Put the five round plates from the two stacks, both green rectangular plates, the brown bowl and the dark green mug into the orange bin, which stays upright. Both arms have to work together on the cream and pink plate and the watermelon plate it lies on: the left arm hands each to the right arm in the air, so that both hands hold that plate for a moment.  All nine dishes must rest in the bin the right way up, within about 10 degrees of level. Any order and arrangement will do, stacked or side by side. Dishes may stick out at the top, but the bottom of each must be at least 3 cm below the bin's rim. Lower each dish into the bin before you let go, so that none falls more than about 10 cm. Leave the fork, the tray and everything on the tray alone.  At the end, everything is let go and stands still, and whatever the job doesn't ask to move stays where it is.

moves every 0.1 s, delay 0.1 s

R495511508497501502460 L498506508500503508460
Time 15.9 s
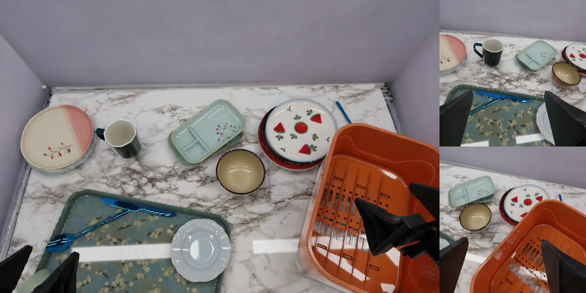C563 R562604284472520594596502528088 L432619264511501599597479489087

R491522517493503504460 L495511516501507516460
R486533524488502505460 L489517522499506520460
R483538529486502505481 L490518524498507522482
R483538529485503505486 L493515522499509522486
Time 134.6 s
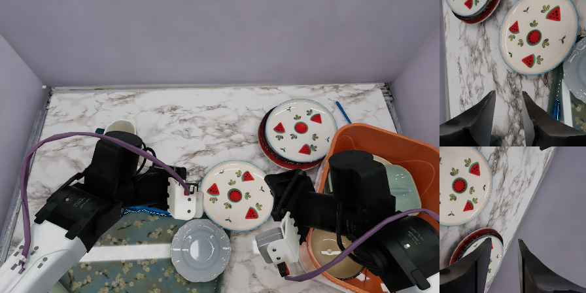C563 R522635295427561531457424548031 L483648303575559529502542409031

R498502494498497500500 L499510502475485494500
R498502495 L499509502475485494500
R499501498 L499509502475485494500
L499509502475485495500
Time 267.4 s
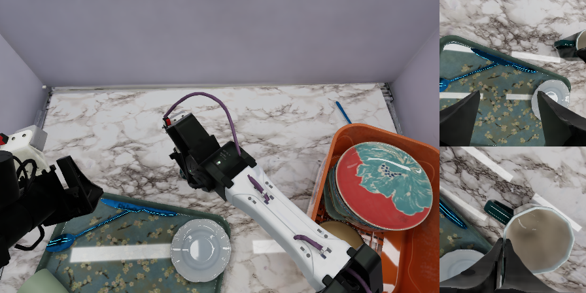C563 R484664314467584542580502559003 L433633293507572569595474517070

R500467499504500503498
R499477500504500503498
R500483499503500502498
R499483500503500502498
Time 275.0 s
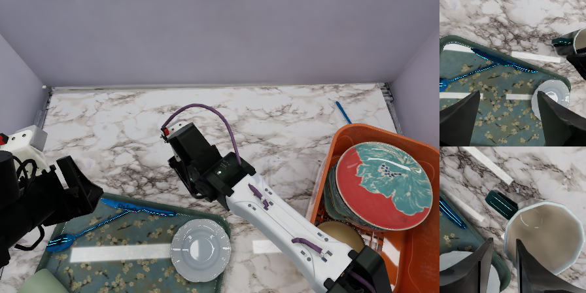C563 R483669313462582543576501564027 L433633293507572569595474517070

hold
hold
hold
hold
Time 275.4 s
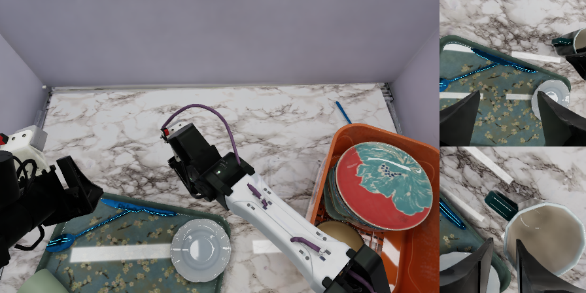C563 R482670313462582543577501564027 L433633293507572569595474517070

R499500502
R499500503
R497500505
R497501506
R498501505
R500502503
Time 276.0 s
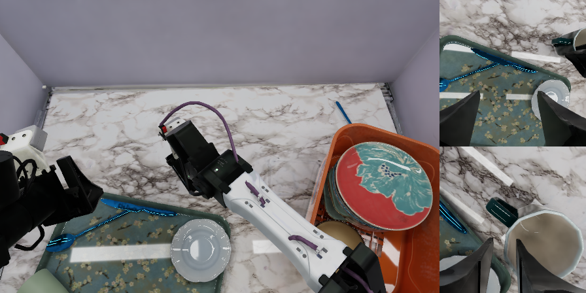C563 R481669315462581544577501564027 L433633293507572569595474517070

R502502500499500499492
R502501500499500499492
R502501500499500499493
R502501500
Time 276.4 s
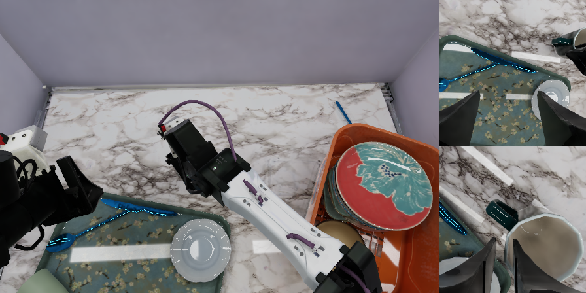C563 R480669315462582544577501564020 L433633293507572569595474517070

R502502500
R502502500
R502502500500500500490
R501501501500500500490
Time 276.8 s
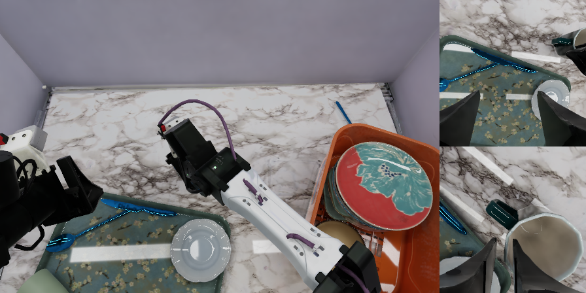C563 R481670315462582543577501564016 L433633293507572569595474517070

R501501501500500500493
hold
hold
hold
R500501499500499500492
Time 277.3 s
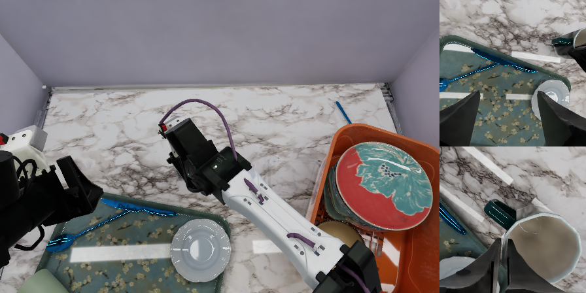C563 R481670315462582543577501564008 L433633293507572569595474517070

R500501499500500500492
hold
hold
hold
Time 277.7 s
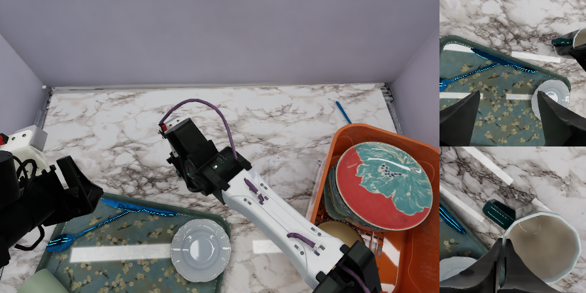C563 R481670315462582543577501564004 L433633293507572569595474517070

R500502498
R501502498499500499497
R503497495
R505492493498500498497
R509480489498500498497
R512468486497500497497
R511458487499499499497
R508448491502500501497
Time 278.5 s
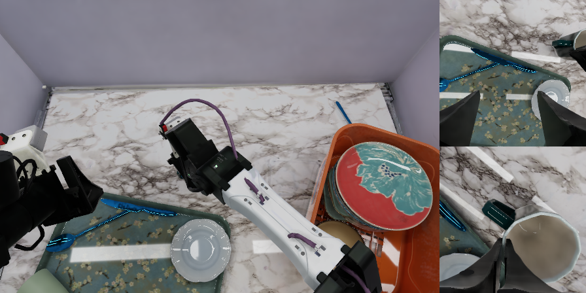C563 R483669312465585539576502564004 L433633293507572569595474517070

R501450499505500504497
R498452503507500506497
R497457505508500506497
R497463504507500505497
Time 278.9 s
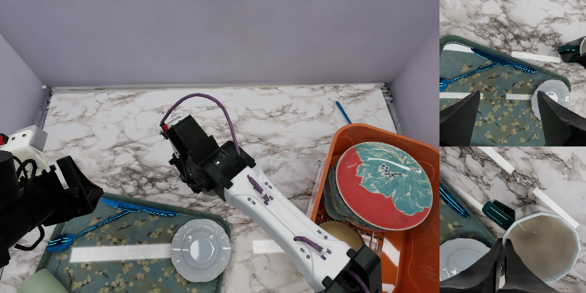C563 R484666311466586537576502565004 L433633293507572569595474517070

R498463504507500505497
R497463505507500505497
R497465505508500505497
R498470504507500505497
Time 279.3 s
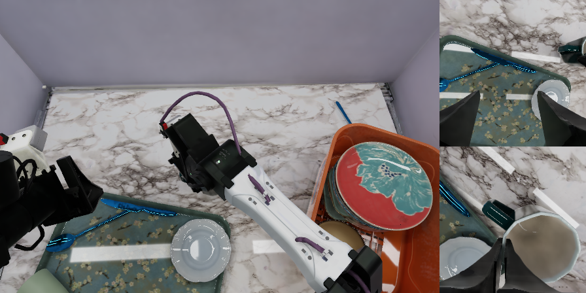C563 R484662312465585539576502565004 L433633293507572569595474517070

R499478502505500503497
R499489503503501502497
R499501503
R500509503
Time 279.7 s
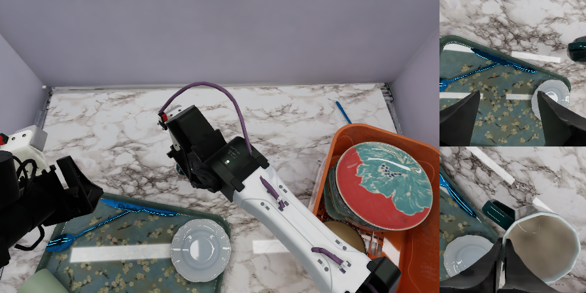C563 R484654312461581543576503565004 L433633293507572569595474517070

R500510503
R499510502
R499509502
R499509501
R499509501
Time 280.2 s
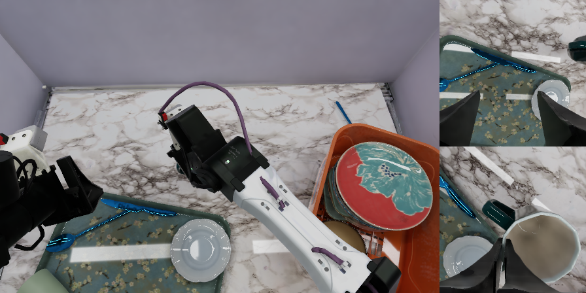C563 R484654312461581543576502564004 L433633293507572569595474517070

R499509501
R500509500
R500510500
R500508499
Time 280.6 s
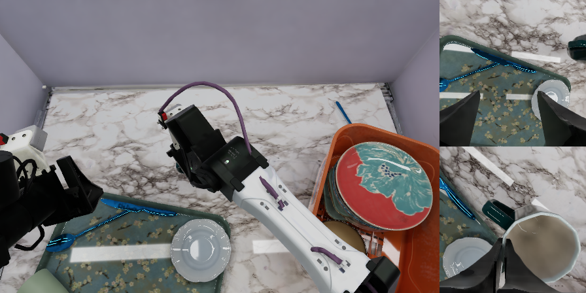C563 R483655313461581544577502564004 L433633293507572569595474517070

R500505499
R500502499
hold
hold
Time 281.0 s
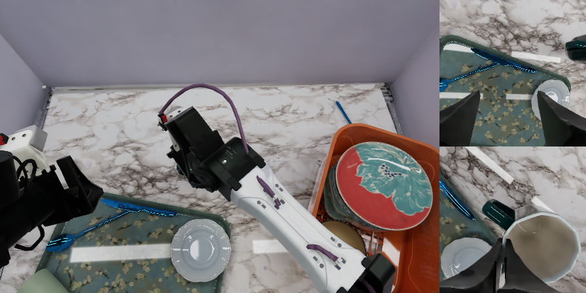C563 R483657313462582543577502564004 L433633293507572569595474517070

hold
R510487493499499499497
R519475487497499497497
R532460480498499497497
R544443475
R537444481
R544438478503500502497
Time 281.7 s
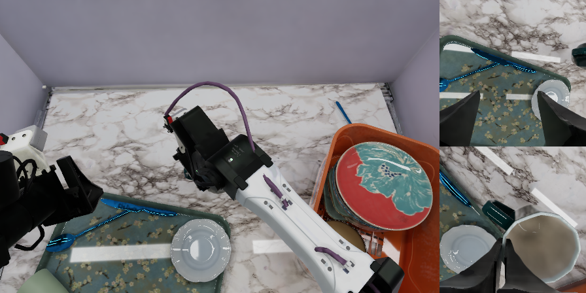C563 R491651309466585540578501563004 L433633293507572569595474517070

R549442473502501502497
R551453470499505500497
R551458469498508500497
R547462472499510500497
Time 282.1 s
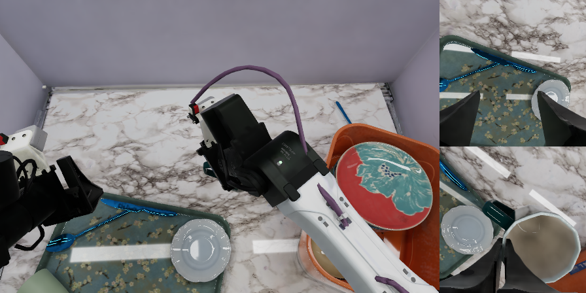C563 R503636304466583544581501559004 L433633293507572569595474517070

R534475477499508500497
R535478477498509499497
R538479477499511499497
R545477475498514499497
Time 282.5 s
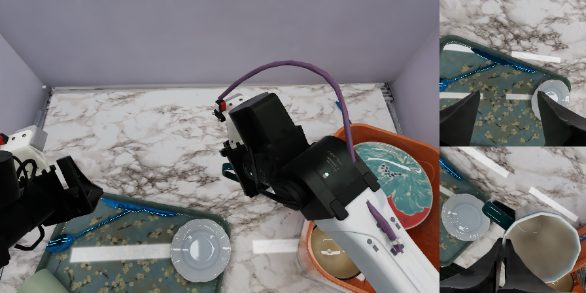C563 R512631300469583546585502553004 L433633293507572569595474517070

R551474472499516499497
R553471471500517500497
R552475470500518499497
R551480469499518499497
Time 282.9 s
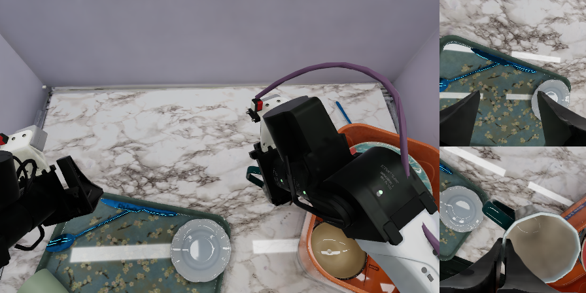C563 R525624294476583551592502539004 L433633293507572569595474517070

R551485470499519499497
R551489471498518499497
R552491471499519498497
R552492471499519498497
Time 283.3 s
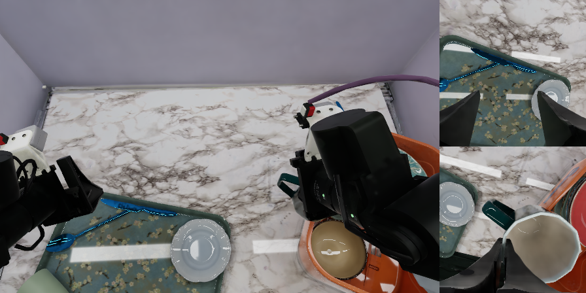C563 R538620287485582555597503523004 L433633293507572569595474517070

R548494472499518498497
R549498473499518499497
R549502473499518499497
R547505475499517499497
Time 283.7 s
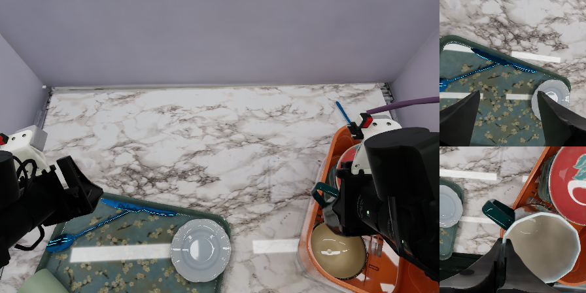C563 R551618281494582557600503506004 L433633293507572569595474517070

R546508476500517499497
R545510478500517499497
R542513480501516499497
R540516484502517499497
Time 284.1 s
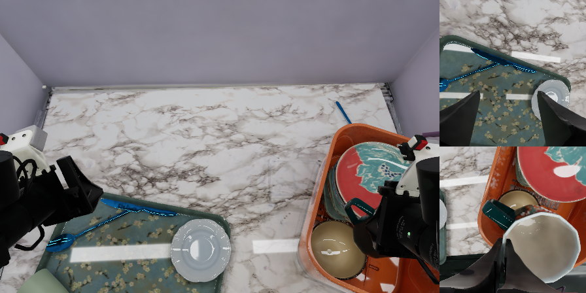C563 R565622274505582556599503488004 L433633293507572569595474517070

R537520488503516499497
R535522490504516499497
R532526492504516499497
R528529494504516499497
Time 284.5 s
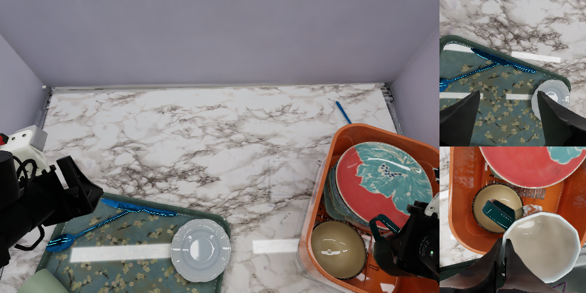C563 R576630269514582555596503471004 L433633293507572569595474517070

R526531496504516499497
R522535497503515499497
R518534498503513499497
R514530499502511499497
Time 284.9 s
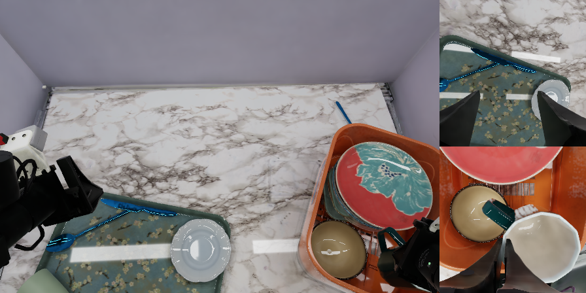C563 R582643266522582553591502458004 L433633293507572569595474517070

R510517502503508499497
R508512502503507499497
R506511502502506498497
R506513499501506498497
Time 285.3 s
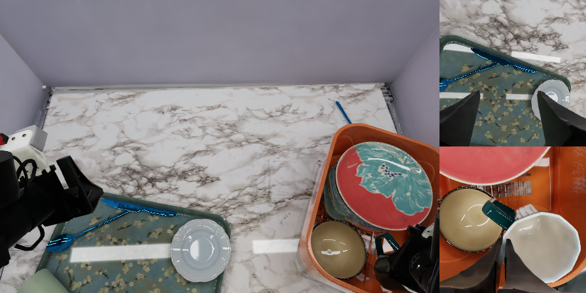C563 R583649266525582552588503453004 L433633293507572569595474517070

R505510498500505498497
R505508498500504499497
R504506498500503499497
R504507497499503498497
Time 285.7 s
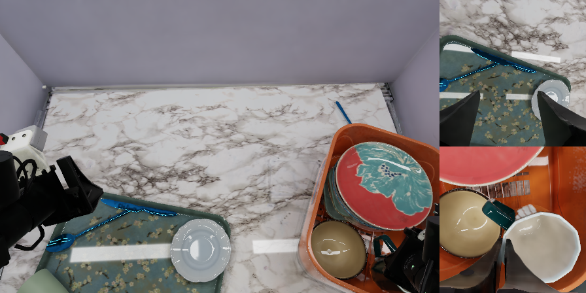C563 R584653265526582551587503451004 L433633293507572569595474517070

R503508496498502498497
R503508496498502498497
R504509495498503498497
R504506496499503498497
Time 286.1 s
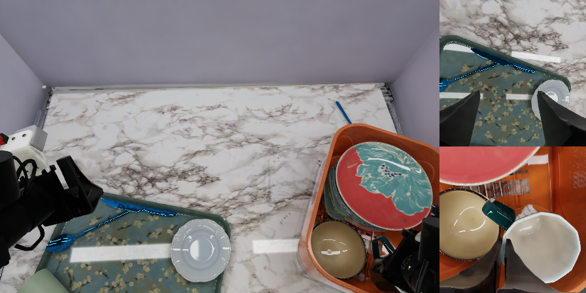C563 R584655264527583549586502449004 L433633293507572569595474517070

R504503497
R504500498
R503499498
R503499498
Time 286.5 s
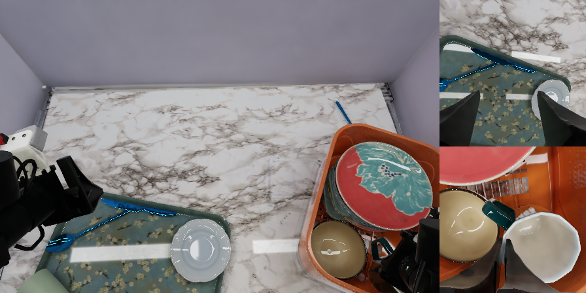C563 R584656264527583549586502448004 L433633293507572569595474517070

R503500497
R503500497
R502500497
R501501497
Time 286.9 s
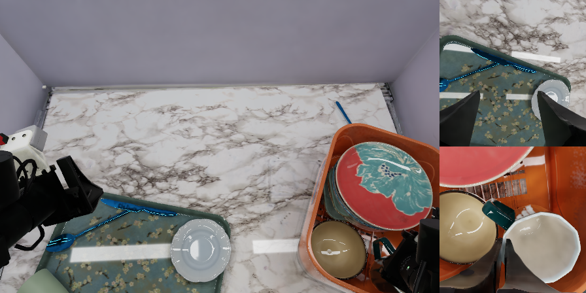C563 R585656264529582549585501447004 L433633293507572569595474517070

R500501498
R499501498
R499501498
R499502498
R499501498
R500501498
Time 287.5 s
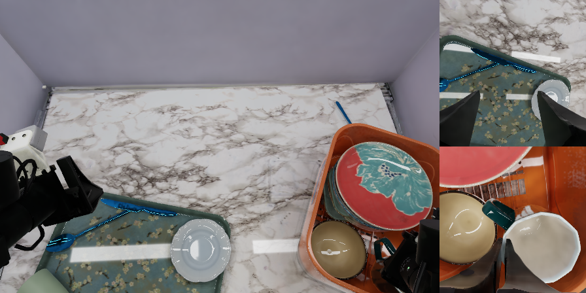C563 R585656264530582549585501447004 L433633293507572569595474517070

R500501499
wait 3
R500507502499499500497
R500513503498499499497
R500517503
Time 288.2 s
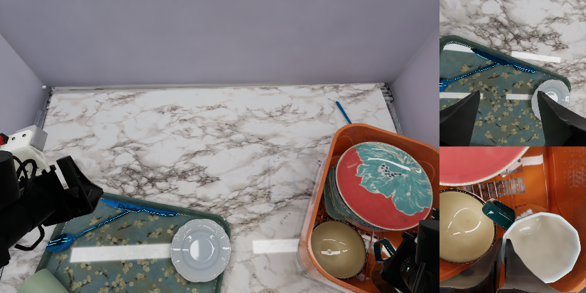C563 R585658263530583547585500447004 L433633293507572569595474517070

R500516504
R500509505
R500502506502499499497
R500498506502499499515
